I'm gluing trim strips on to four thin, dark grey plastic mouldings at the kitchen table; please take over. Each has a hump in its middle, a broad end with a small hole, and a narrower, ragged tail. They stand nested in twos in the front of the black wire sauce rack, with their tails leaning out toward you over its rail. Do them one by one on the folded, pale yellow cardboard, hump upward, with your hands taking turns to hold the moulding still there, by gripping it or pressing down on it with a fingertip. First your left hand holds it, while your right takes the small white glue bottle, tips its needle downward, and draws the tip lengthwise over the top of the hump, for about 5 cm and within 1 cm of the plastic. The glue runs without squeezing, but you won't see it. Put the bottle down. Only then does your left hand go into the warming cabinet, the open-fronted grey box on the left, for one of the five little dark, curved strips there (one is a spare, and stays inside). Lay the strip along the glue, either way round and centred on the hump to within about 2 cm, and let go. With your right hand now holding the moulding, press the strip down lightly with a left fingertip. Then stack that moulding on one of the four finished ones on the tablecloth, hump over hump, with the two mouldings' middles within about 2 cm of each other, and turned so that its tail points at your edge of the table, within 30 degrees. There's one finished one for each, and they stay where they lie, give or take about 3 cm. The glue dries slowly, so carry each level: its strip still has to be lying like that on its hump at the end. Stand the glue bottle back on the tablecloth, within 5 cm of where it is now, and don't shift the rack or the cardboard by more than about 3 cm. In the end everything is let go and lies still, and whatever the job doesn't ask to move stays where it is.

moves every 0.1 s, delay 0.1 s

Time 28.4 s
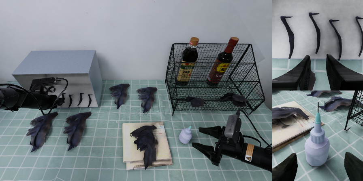C546 R561624310427542554557495582063 L416627350503584555599491508021

L499509505
L499508499
L500507498
L500507498
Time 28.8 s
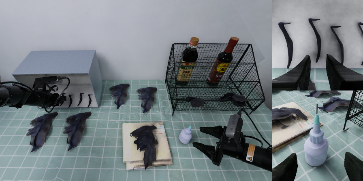C546 R561623310427542554558495582063 L416629353503584555599491508021

L500507498
L500505499
L500503499
hold
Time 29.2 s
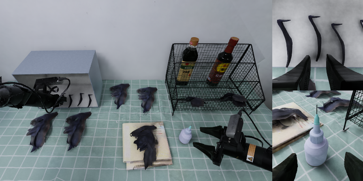C546 R561623310427542554558496581063 L416630353503584553599491508021

hold
hold
R500501500500500500460 L500503509
R500501500500500500460 L501505519
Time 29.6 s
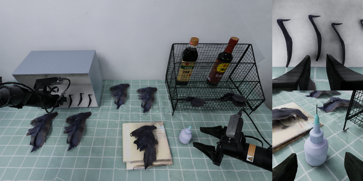C546 R562623310427542554558496581057 L416630353503585553599491508021

R500501500500500500460 L501507523
R500501500500500500469 L501508521
R500501500500500500482 L501509515
L501511510
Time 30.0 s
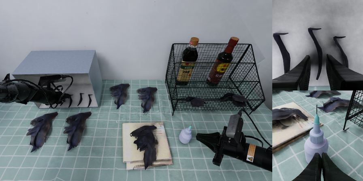C546 R562623310427542554558496581001 L416633360502584554599492508021

L501507505
L501504502
L501503500
L501502499
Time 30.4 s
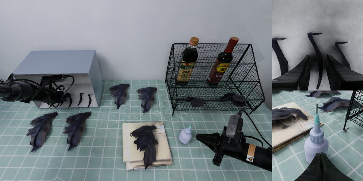C546 R561623310427542554558496582000 L416635362502584554599492508021

L501502499
L501503499
L501503499
L501502499
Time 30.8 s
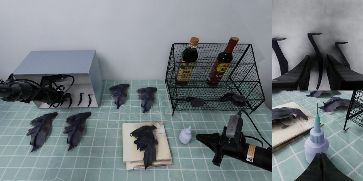C546 R561623310427542554558496582000 L416635362502584554599492509021

L501502499
L501502499
L501502499
L501502499
L501502499
R500499500500500500506 L501502499500500500495
L501502499500499500495
L501502499500499500492
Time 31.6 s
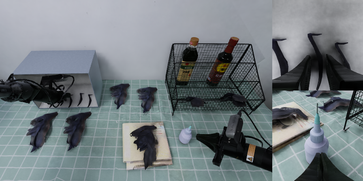C546 R561623310427542554558496582000 L416635362502584554599492509018

L501502498500500500493
L501501498499500499494
L501501497499500499495
L501501497499500499495
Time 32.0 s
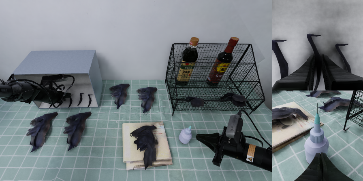C546 R561623310427542554558496582000 L416635363502584555599492509009

L500501498499500500495
L500501498500500500495
L500501498500500500495
R500494502504501493500 L501491488499501500506
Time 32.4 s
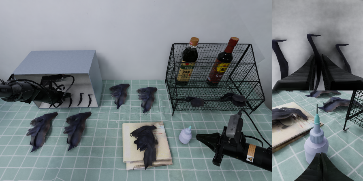C546 R561623310427542554558495582000 L416635363502584555599492510008

R500488503508502486500 L501482478
R500480505512503478500 L501477460
R501475506514505475500 L500472449
R502467509515508475500 L504465441503499501500
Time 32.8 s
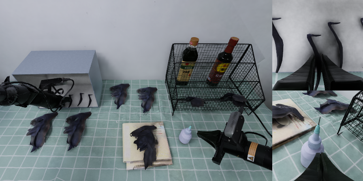C546 R561618311435547560556477579000 L419633352504586550599490508008

R503461511516512478500 L509460439504498501500
R504451513513517486500 L533464449505498500500
R505443514509521493500 L553471460505499500500
R503438517500524503500 L561479474504499499500
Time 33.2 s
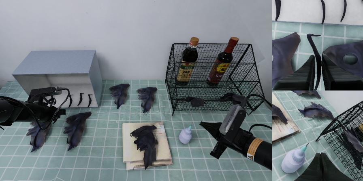C546 R561604313455548575556449566000 L427624330505586550599489508008

R500434520492526512500 L558483483504499499500
R488447521481523517500 L546484491505498499500
R477460521474519518500 L539485495506497499500
R460481521468512515500 L534485498506498499500
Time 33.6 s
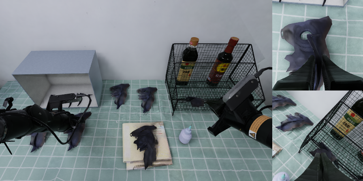C546 R559584321471550581576461552000 L447622321507587548599488507008

R448495522466507512500 L533485499507498499500
R443509521464504510500 L536485499507499498500
R442515519463504509500 L540485498507499497500
R442530512460503508500 L550484495506499496500
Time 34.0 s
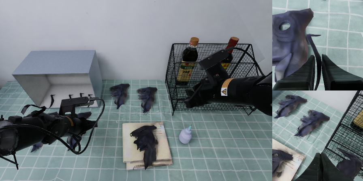C546 R544582328471574560585491552000 L458622318506587549599489508008

R444543505457502505500 L558485490505499496500
R453559494457501502500 L572484485504499495500
R462567486457501500500 L584482484505499494500
R470567483461500499500 L588485484504499494500
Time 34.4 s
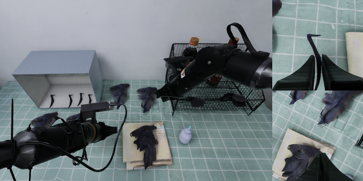C546 R528598330470593521587518546000 L478620312507586551599488507008

R474562482465500498500 L586488484503499494500
R480547486473500499500 L576492489503498495500
R484533489480500500500 L569495492502498496500
R490516493489500501500 L555496497502498496500
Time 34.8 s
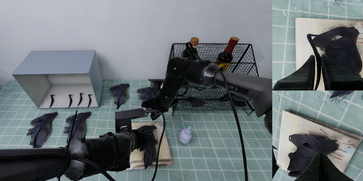C546 R521618325473595486588530536000 L504620306510585552599485506008

R493505496495499501500 L545496499502499496500
R495499498 L528494501501498496500
R496497499 L516492503501499497500
R496498499 L509491504501499497500
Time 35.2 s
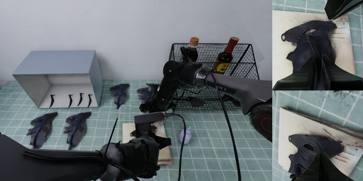C546 R520621324473594481589532534000 L516622305510584553599484506008

R496498499 L508491504501499497500
R497499499 L508491504501499497500
R498499499 L508491504501499497500
L507493503501500497500
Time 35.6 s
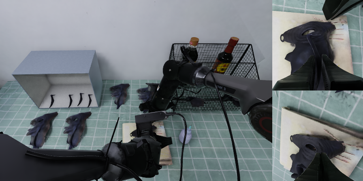C546 R519621324473594480588533534000 L517621305510584553598483507008

L504495501
L502497501
L502497501
L502498500
L501498500
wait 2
R498509498 L501506500500498500500
R496518496 L501513500500496500500
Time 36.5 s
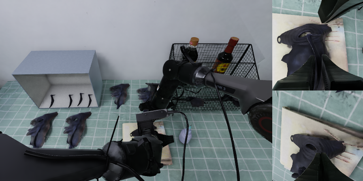C546 R519621324473594480588533534000 L518620306511584554598482507008

R497521495 L501516500500497500500
R498521496 L500516500
R500517498 L500512500
R500514499 L499509499
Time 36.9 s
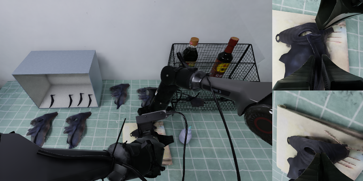C546 R518626322473594479588533534000 L518622306510583555597481511008

R501513500 L497508498
R501513500 L497508498
R501510499 L497508498
R501507499 L497508498
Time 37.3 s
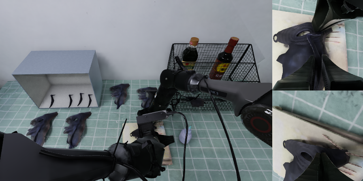C546 R518629322473594479588533534000 L519623306511583555597480511008

R501505499 L497507498
R501505499 L498504499
R501505499 L499502499
R501505499
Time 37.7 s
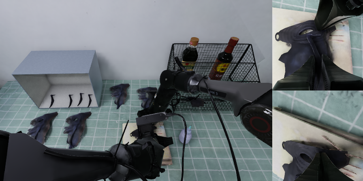C546 R518629322473594479588533534000 L518624306510584554598482511008

R502504499
R501504499
R501504499
R501504499
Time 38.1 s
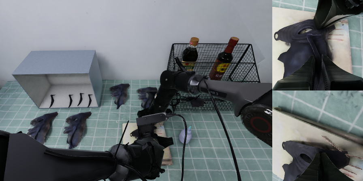C546 R518629322472594480588533534000 L518624306510584554598481510008

R501503499
R501503499
R501503499
R501503499
R501503499
R501503499
R501503499
R501503499
R501503499
R501503499
R501503499 L500500500500500500514
R501503499 L500500500500500500514
R501503499 L500500500500500500509
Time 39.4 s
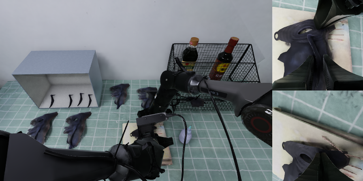C546 R518629322472594480588533534000 L518624306511584554598481510016

R501503499
R501503499
R501503499
R501503499 L499490498
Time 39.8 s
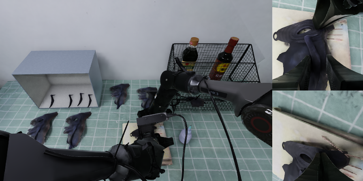C546 R518629322472594480588533534000 L519624306511583554598481510021

R501503499 L499480496
R501503499 L499481497
R501503499 L502484499
R501503499 L504489501
R501503499 L505490501
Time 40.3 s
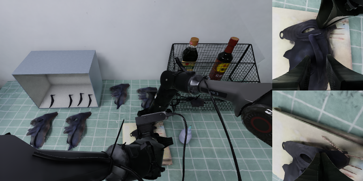C546 R518629322472594480588533534000 L517622304509584553598483511021

R501503499 L505490501
R501503499 L504492501
R501503499 L502495501
R501503499
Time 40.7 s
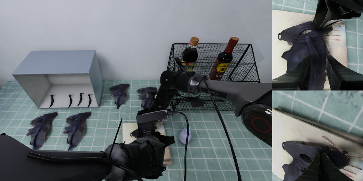C546 R518629322472594480588533534000 L518620305510584554598482510021

R501503499
R501503499
R501503499
R501503499
R501503499
R501503499499500499490 L498504503500500500479
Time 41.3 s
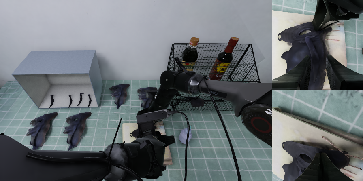C546 R518629322472594480588533534000 L518620305510584554598482510021

R501503499 L497508505500500500479
R501503499 L497511506500500500491
R501503499 L497515505
R501503499 L496519503
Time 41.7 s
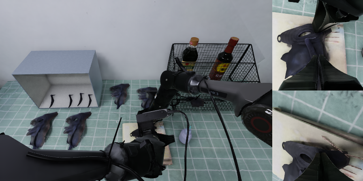C546 R518629322472594480588533534000 L518620306511583555598481510000

R501503499 L496521502
R501503499 L496517501
R501503499 L496513501
R501503499 L496510500
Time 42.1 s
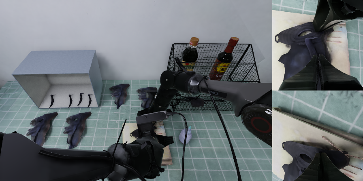C546 R518629322472594480588533534000 L518623306511583555598481510000

R501503499 L496509500
R501503499 L496507500
R501503499 L497506500
R501502499 L497496500
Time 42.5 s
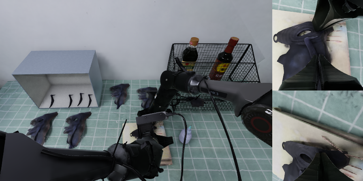C546 R518629322472594480588533534000 L518624306512583555598480509000

R501502499 L496486499
R501491502 L496480499
R501480505 L497474500
R503472507 L501476502
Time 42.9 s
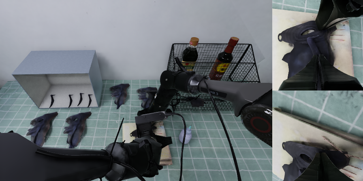C546 R518629323472594479588533534000 L517623306510584553598483509000

R504464509 L504481502
R502466508 L504486502
R502473508503500502500 L504488501
R501478507504501502500 L504488501
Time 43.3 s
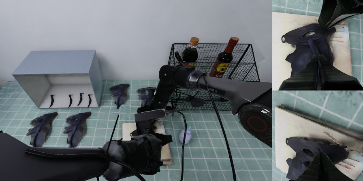C546 R518626323475594476588532534000 L516620306509584553598484510000

R501479507504501502500 L504488501
R501479507504501502500 L504490501
R500479507504500502500 L503493501
R500482507504500502500 L501497500
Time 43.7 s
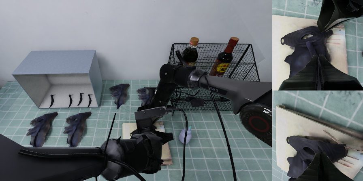C546 R518624323474594477588533534000 L517618306510584554598482510000

R500489504
R501495501
R500499500
hold
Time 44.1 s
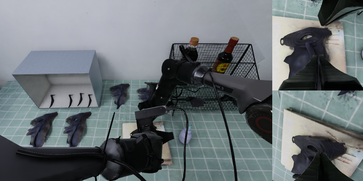C546 R518620325473594480588533535000 L517617306510584554598481510000

hold
R510489504502503501540 L500500500500500500540
R520477507504506501540 L500500500500500500540
R536459506511513496540 L501502488495499504540
R546448503516518491540 L502504477491499508539
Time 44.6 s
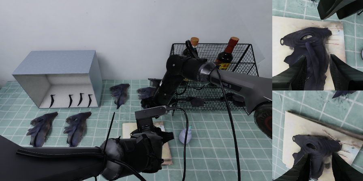C546 R522615326471594484589533532036 L517617306510584554598482510037

R560448501522526484527 L503506466486499512525
R569452502525532481512 L504510459483500514510
R575472505523534480500 L502515459483500516500
R575487508519534481500 L501518461483499516500
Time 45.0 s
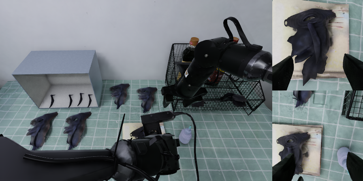C546 R542597327487598514599511510069 L519617297500591541599494514069

R560499508514526486500 L500525479488500511500
R546502507511520490500 L499530496493500507500
R525502505507510494500 L499530507497501503500
R511502504504504497500 L500527511
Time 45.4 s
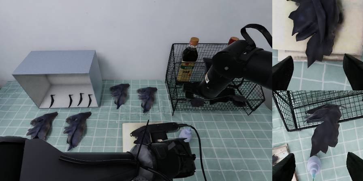C546 R561594329510595530598496481069 L518624290488595530599508515069

R503503503 L501522511
R500503501 L499520509
R500503501 L498515506
R500503501 L498511504
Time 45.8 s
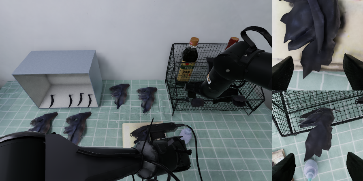C546 R563594330512594532598495479069 L519629293489595529599506515069

R500502501 L498508502
L498507502
L497507502
L498507502
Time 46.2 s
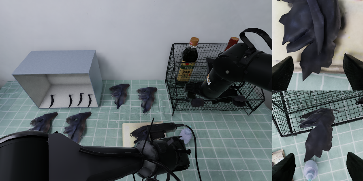C546 R563595330512594532598495480069 L519630293489595529599506515069

L498506501
L498504501
hold
hold
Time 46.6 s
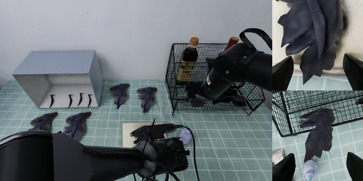C546 R563595330512594532598495480069 L518631294489595529599507514069

hold
hold
L500500500500500500495
L500500500500500500495
L500500500500500500490
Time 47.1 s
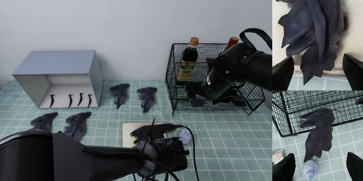C546 R563595330512594532598495480069 L518632294489595529599508514067

L500500500500500500490
L500500500500500500490
L500500500500500500490
L500500500500500500490
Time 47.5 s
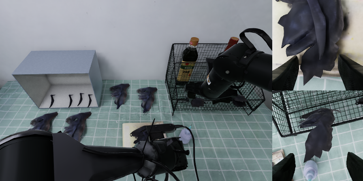C546 R563595330512594532598495480069 L518632294489595529599508514052

L500500500500500500490
L500500500500500500490
L500500500500500500490
L500500500500500500495
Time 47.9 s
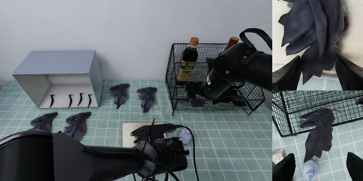C546 R563595330512594532598495480069 L518632294489595529599508514047

L500500500500500500495
L500489500500500500495
L499478501500500500505
L495472512
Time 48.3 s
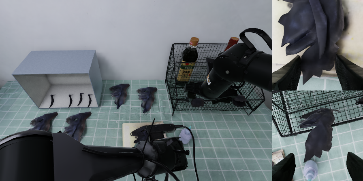C546 R563595330512594532598495480069 L518631294488595529599508513047

L491468523500500499500
L483476539500501499500
L477484550500503499500
L474490557500503499500
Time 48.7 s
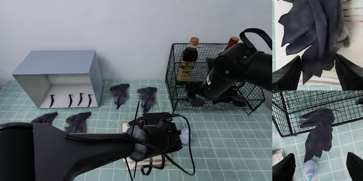C546 R563595330512594532598495480069 L513625302487595529599510512047

L476491560500504497500
L478492562501505496500
L478495562501505497500
L477496561501505498500
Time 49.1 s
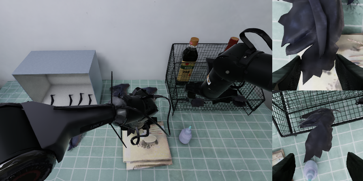C546 R563595330512594532598495480069 L502624322488595528599510508047

L477497561500505498500
L479498559501505498500
L480499558501505497500
L483499550501504497500
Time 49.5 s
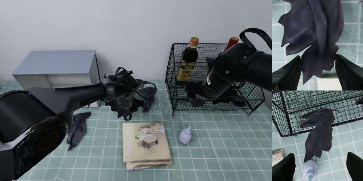C546 R563595330512594532598495480069 L492625341490595528599510503047

L486499544501504497500
L491498533501503498500
L494498524
L499496513
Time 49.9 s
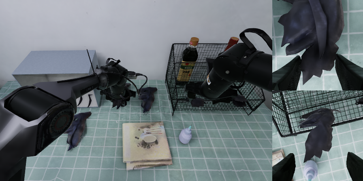C546 R563595330512594532598495480069 L485627355492595529600509498047

L502495506
L504494502
L504494501
L504494501
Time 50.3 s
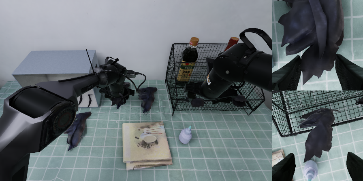C546 R563595330512594532598495480069 L484627357492595529600509498047

L504495501
L503496501
L502497501
hold
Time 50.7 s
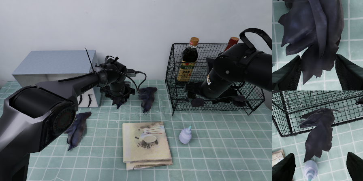C546 R563595330512594532598495480069 L485626357493595529600508499047

hold
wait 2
R501510506493502502500 L500506500497500498500
R503520513487504503500 L500512501493499497500
R503527514486504503500 L500514501493499497500
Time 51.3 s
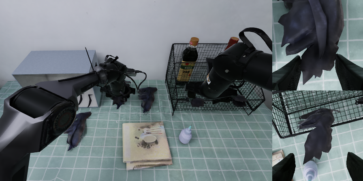C546 R563596331512595529597495478069 L486626358494596528600506499047

R501530511489502503500 L498515499493499498500
R500525507493501502500 L498513499496500499500
R499520505497500502500 L498511500
R497510505 L498507500
